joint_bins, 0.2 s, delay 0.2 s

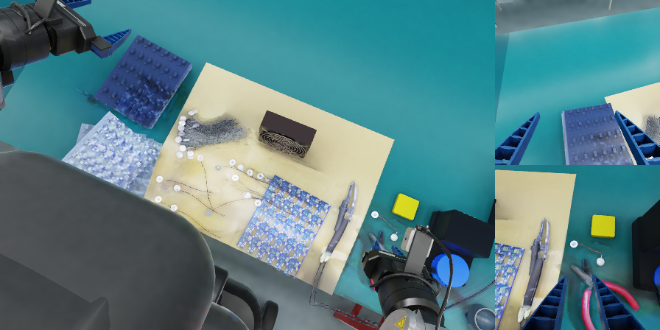R joints 24 -24 -22 -121 135 -64 68, 270 -377 78, 54 9 -84, 14 -99 -2, 33. L joints -6 18 29 -126 -135 -81 -68, 436 319 249, 78 -20 -59, -25 -97 -1, 101. Camera 147 -111 893, 20 9 -98, 41 -91 0

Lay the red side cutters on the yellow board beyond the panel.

124 127 131 130 138 117 138 81 128 128 128 128 128 128 128 255
